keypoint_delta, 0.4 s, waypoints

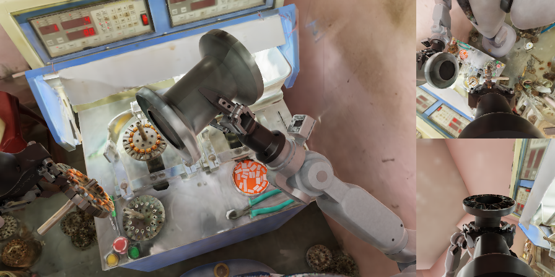R -28 424 288, -79 -51 32, -35 83 44, 93. L -220 438 129, 7 98 19, -69 19 -70, 13. Camera 832, 0 90 43, 100 0 0

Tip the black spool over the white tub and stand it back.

R500511482470544485511464473 L501501501509497507491502489
